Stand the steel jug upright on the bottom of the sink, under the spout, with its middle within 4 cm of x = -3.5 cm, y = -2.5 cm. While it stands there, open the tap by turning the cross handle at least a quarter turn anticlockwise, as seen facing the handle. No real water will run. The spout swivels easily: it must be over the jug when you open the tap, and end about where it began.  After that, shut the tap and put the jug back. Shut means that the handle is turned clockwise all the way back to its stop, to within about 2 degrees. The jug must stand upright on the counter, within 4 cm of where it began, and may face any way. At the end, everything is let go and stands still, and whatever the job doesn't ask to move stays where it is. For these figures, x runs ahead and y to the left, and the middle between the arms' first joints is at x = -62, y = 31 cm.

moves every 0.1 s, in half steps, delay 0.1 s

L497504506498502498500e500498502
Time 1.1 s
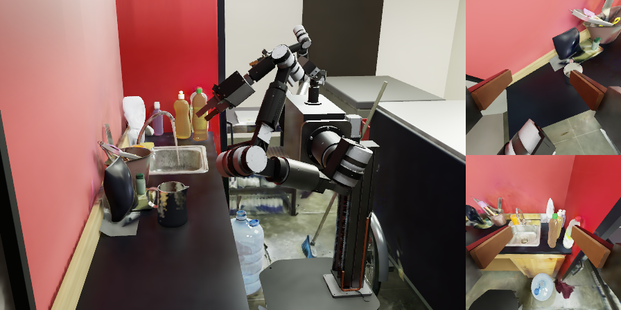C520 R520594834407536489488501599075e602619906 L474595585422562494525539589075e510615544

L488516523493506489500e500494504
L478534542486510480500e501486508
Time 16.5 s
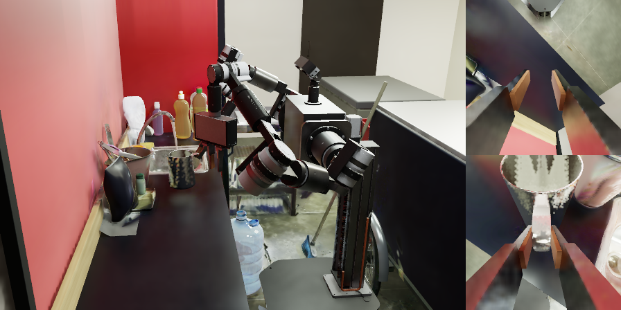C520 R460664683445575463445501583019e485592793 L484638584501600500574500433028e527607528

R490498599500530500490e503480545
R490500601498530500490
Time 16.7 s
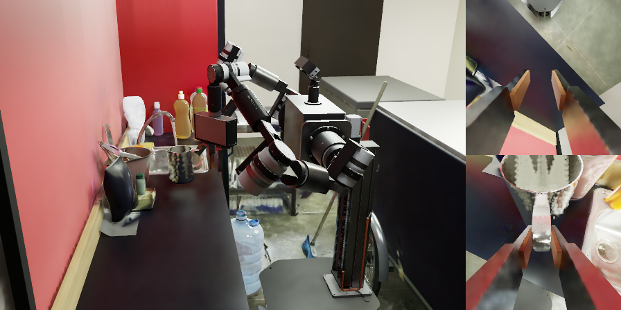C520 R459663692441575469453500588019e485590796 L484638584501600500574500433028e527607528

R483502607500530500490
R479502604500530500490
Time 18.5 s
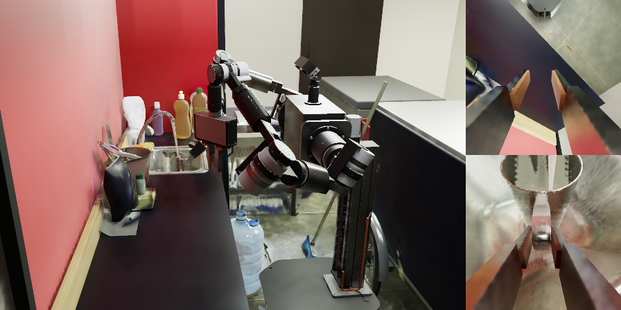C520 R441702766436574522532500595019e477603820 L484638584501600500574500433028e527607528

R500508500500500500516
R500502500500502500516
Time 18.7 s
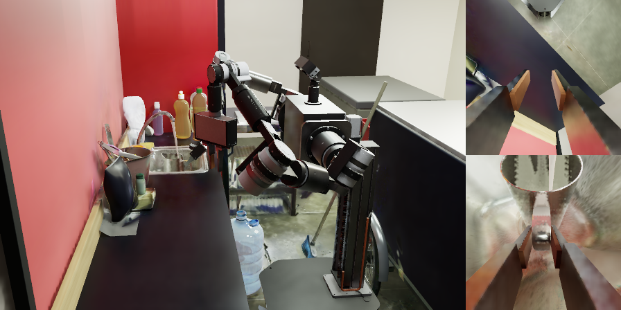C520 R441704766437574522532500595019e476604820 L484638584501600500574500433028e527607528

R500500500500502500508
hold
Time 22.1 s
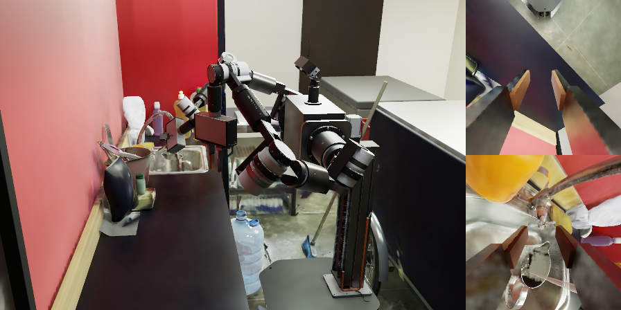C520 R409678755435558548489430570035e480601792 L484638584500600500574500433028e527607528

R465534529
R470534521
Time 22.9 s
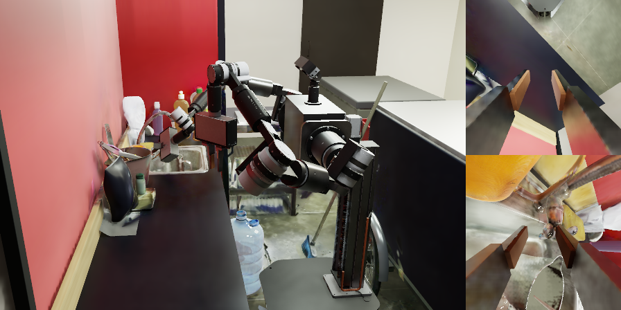C520 R402690756435558548489430570035e476611792 L484638584500600500574500433028e527607528

R501530492
R500526500
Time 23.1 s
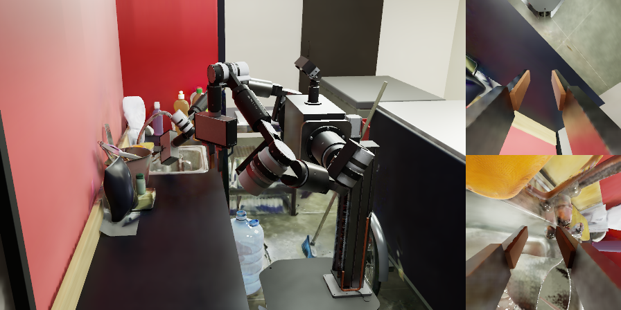C520 R402693755435558548489430570035e476613791 L484638584500600500574500433028e527607528

R500522502e491526507
R500512502e493520507
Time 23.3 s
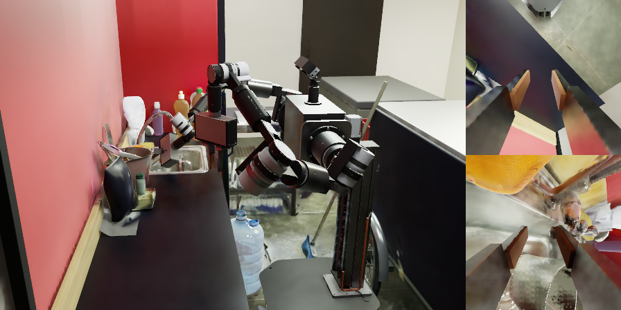C520 R402696755435558548489430570035e475615790 L484638584500600500574500433028e527607528

R502506500
hold
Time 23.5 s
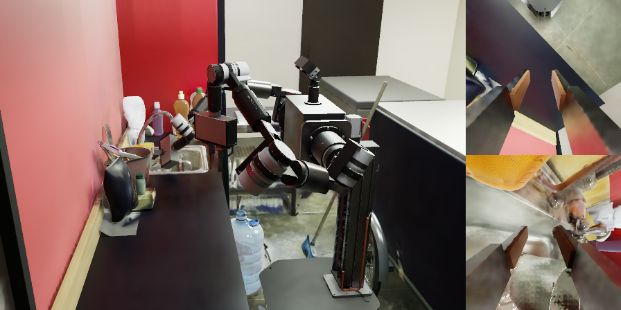C520 R402697755435558548489430570035e474617791 L484638584500600500574500433028e527607528

hold
R500492498
R501484494
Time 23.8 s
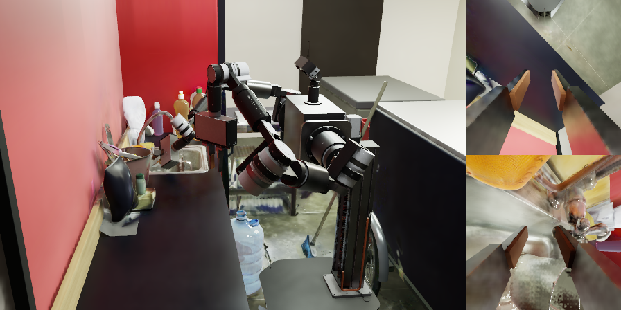C520 R402697755435558548489430570035e474617791 L484638584500600500574500433028e527607528

R500476496
R500470502
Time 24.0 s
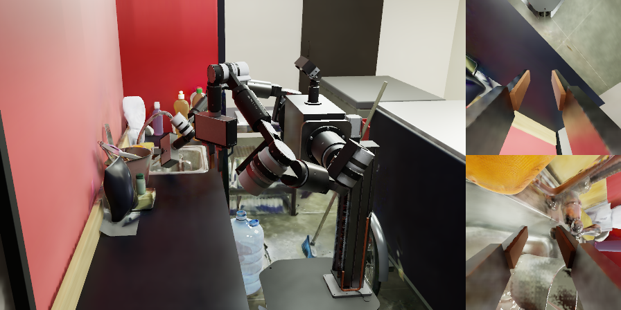C520 R402695755435558548489430570035e475616791 L484638584500600500574500433028e527607528

R497470508
R497472512
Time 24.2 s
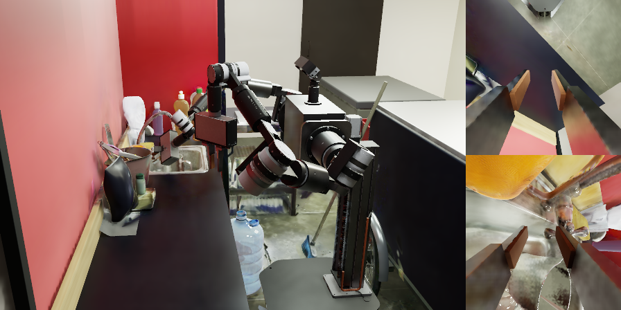C520 R402692755435559548489430570035e475614792 L484638584500600500574500433028e527607528

R496478520e495494528
R495482526e495496532
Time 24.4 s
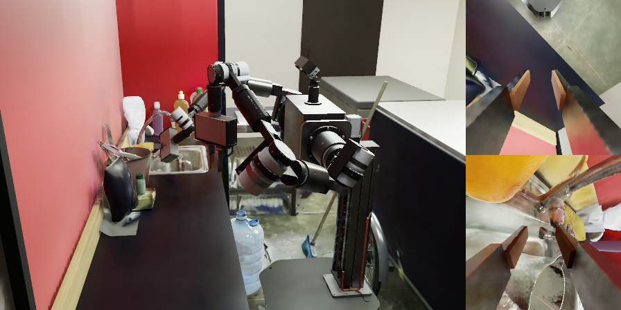C520 R402689756435558548489430570035e475612794 L484638584500600500574500433028e527607528

R495484526
R496482524
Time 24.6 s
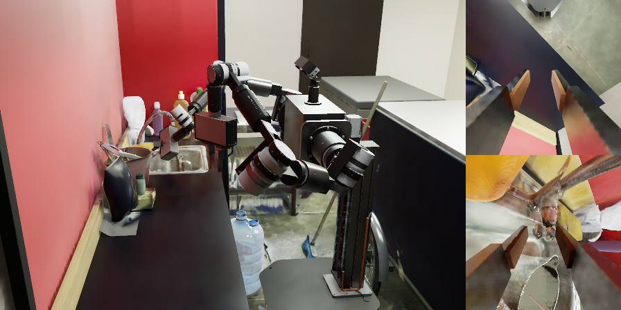C520 R401687759435559548489430570035e475612797 L484638584500600500574500433028e527607528

R496482520
R498482516
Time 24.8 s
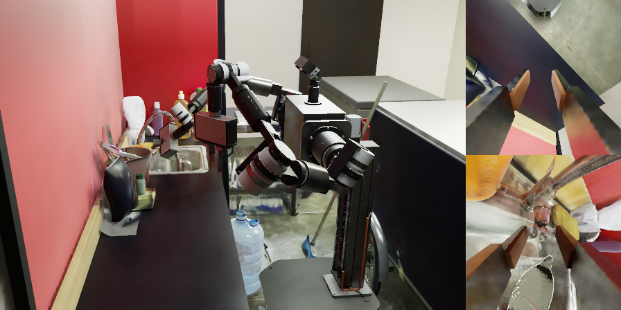C520 R401686761435559548489430570035e475610799 L484638584500600500574500433028e527607528

R499486512
R497490508
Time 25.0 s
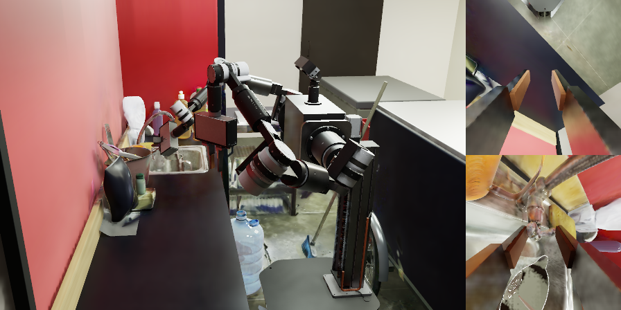C520 R401684763435559548489430570035e475609800 L484638584500600500574500433028e527607528

R498494504
R500496502
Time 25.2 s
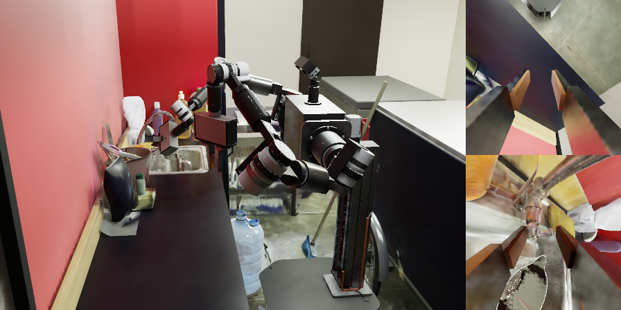C520 R401684763435559548488430570036e475609801 L484638584500600500574500433028e527607528

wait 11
R511490491
R522482478
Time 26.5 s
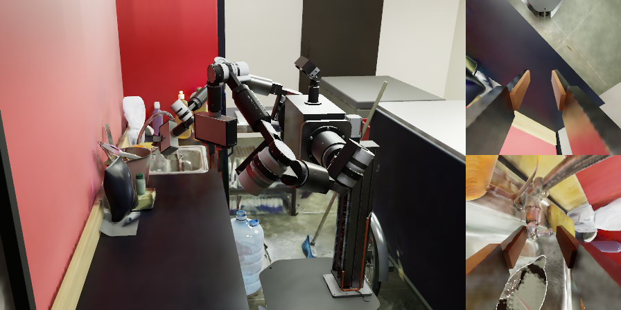C520 R401684763435559548488430570037e475609801 L484638584500600500574500433028e527607528

R540476462496502504500
R557474452489504507500
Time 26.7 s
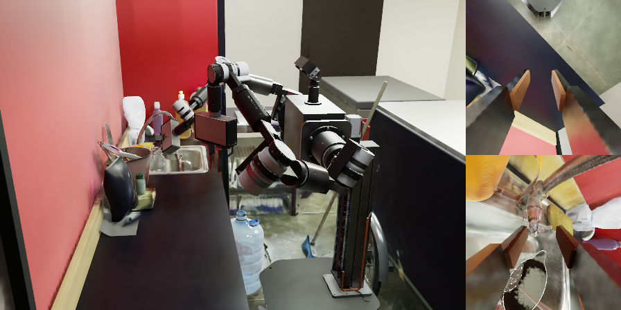C520 R403681761435558548489430570036e476607800 L484638584500600500574500433028e527607528

R568474443483506508500
R575474437481508510500
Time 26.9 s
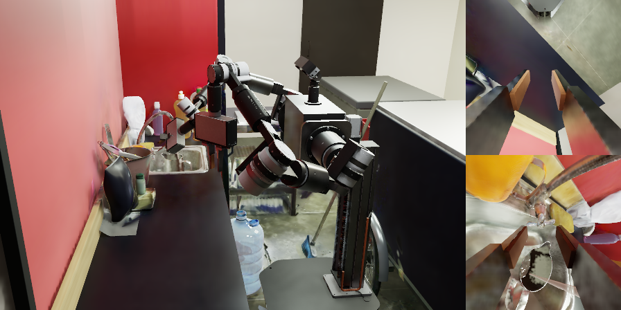C520 R411678755434559547493434575036e477605796 L484638584500600500574500433028e527607528

R578478446479510512510
R581484456475510511510
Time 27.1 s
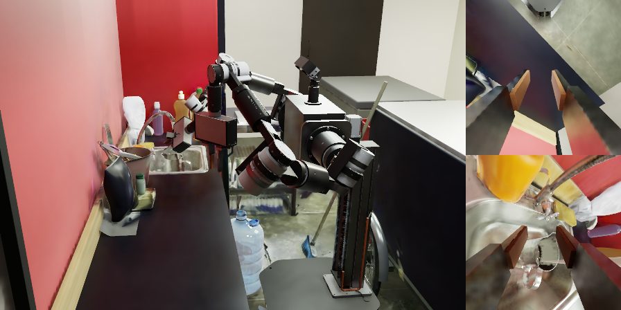C520 R420676748433560544499440580039e479603794 L484638584500600500574500433028e527607528

R566496483473510511500
R548506505472512513500
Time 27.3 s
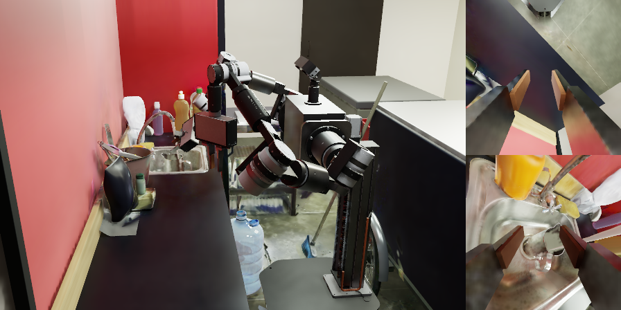C520 R427674745433561542504446584045e480601792 L484638584500600500574500433028e527607528

R540512522472512513500
R541518532472512513500e487512549
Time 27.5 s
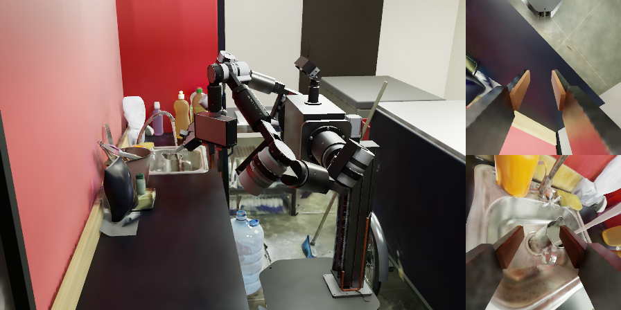C520 R433676746431562538512459590045e479601796 L484638584500600500574500433028e527607528

R534520538472514513500e485516549
R532524538471512513500
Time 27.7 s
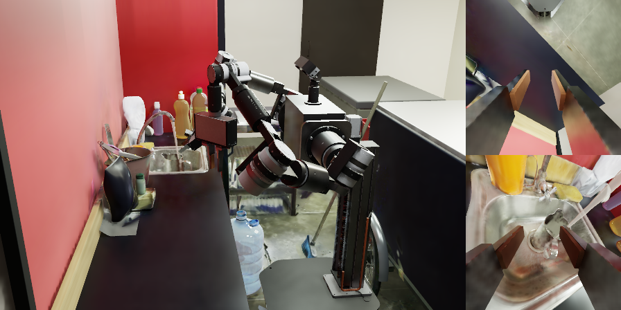C520 R437677749430562535517467593045e478602800 L484638584500600500574500433028e527607528

R527528549472512513500
R522532559473512511500
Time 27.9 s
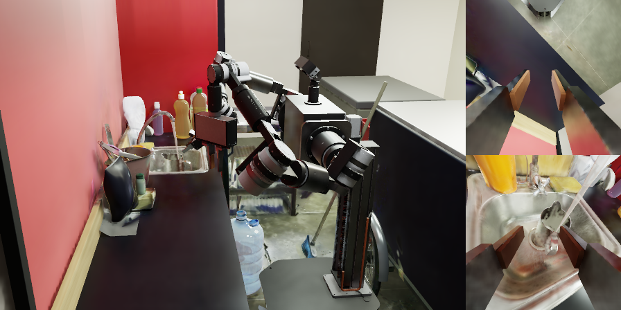C520 R440680753428562531523479595045e477603805 L484638584500600500574500433028e527607528

R515530552477512510500
R507526545481510510500
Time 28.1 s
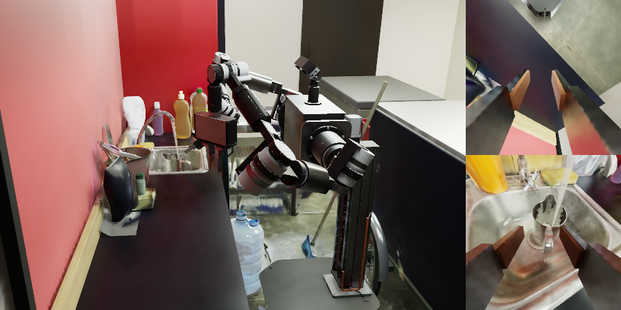C520 R443684760427562528530492595045e475606813 L484638584500600500574500433028e527607528

R504514524489504505500
R501504506
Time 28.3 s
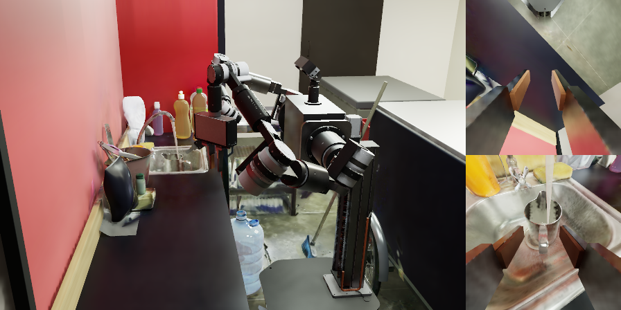C520 R444686764425561526533499595045e475607817 L484638584500600500574500433028e527607528

hold
hold
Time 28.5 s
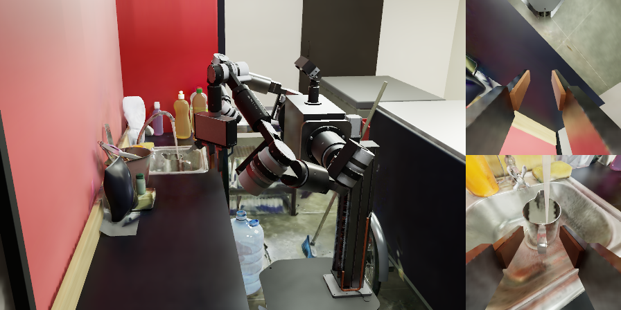C520 R444686765425561526533500594045e475607818 L484638584500600500574500433028e527607528

hold
R492526499
R486550499498498500500
R486560503
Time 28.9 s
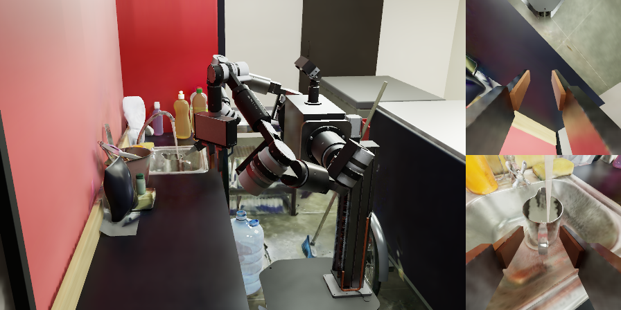C520 R443688764425561526532500595045e474609818 L484638584500600500574500433028e527607528

R485562507
R491546505
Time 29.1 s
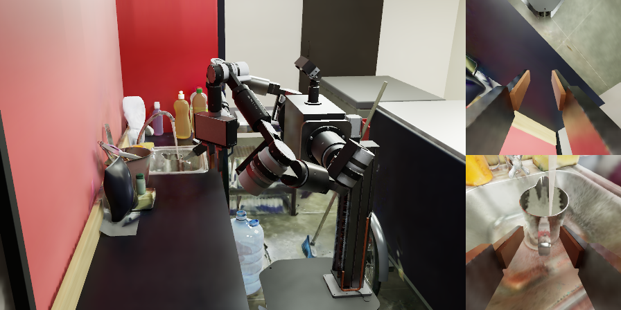C520 R441697765425561525532501595045e473614818 L484638584500600500574500433028e527607528

R498528502
R500516500e499500490
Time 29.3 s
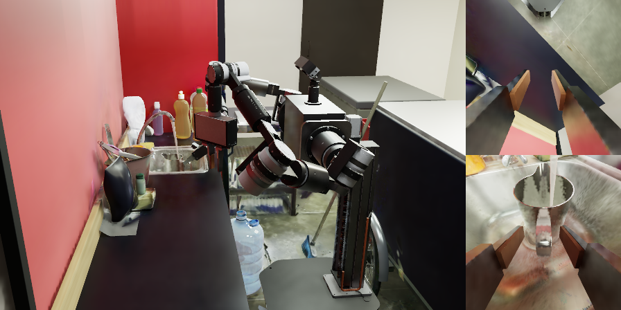C520 R440701765425562525532500595045e472617817 L484638584500600500574500433028e527607528

R500510500e501494492
R498504500500500500460
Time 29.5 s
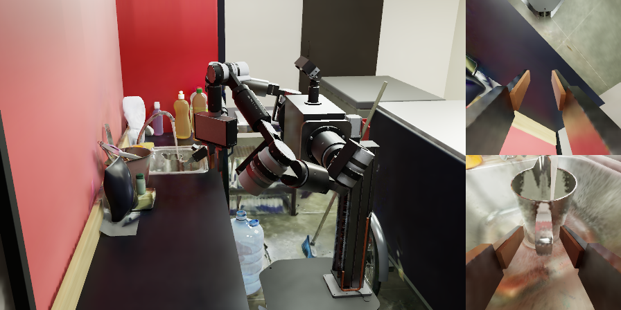C520 R440703765425562525532500595045e472617816 L484638584500600500574500433028e527607528

R500502500500500500460
R500500502500500500477
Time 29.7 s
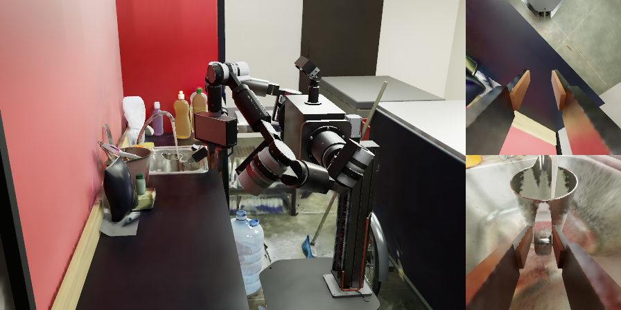C520 R440703765425562525532500595021e472617816 L484638584500600500574500433028e527607528

R500500502500500500482
R500500500500500500482
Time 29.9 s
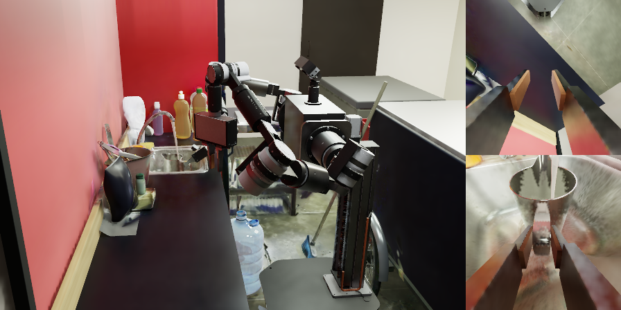C520 R440703765425562525532500595019e472617816 L484638584500600500574500433028e527607528

R500500500500500500482
R500484500
R500470500
R498464500
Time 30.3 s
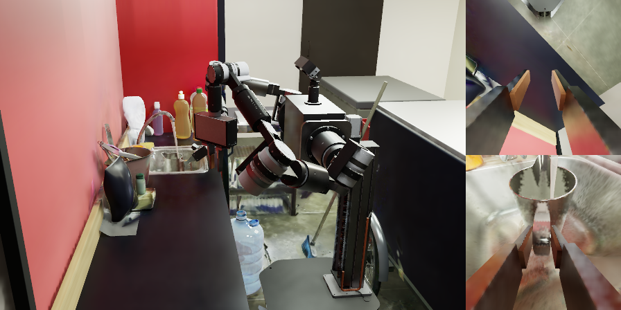C520 R440701765425562525532500595019e472615817 L484638584500600500574500433028e527607528

R498464500
R500478500
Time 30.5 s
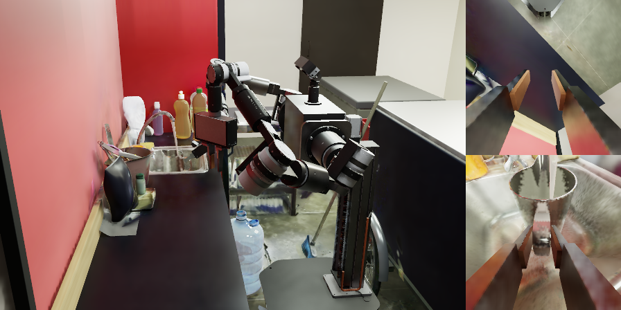C520 R440698765425562525532500595019e473613817 L484638584500600500574500433028e527607528

R500494500
hold
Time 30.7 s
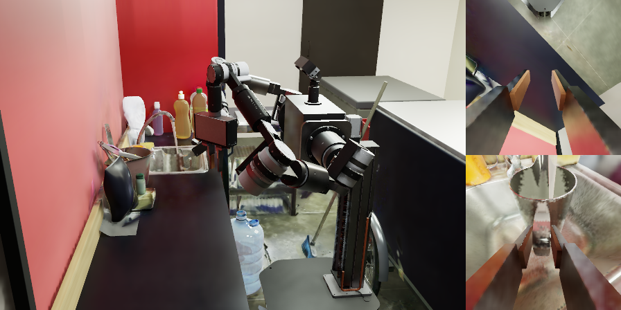C520 R440695765425562525532500595019e473612818 L484638584500600500574500433028e527607528

hold
R501468494
R503436486
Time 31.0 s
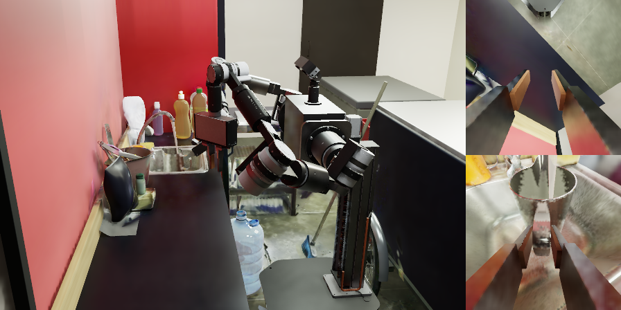C520 R440694765425562525532500595019e474611818 L484638584500600500574500433028e527607528

R514422465500488500490
R525418450500474500490
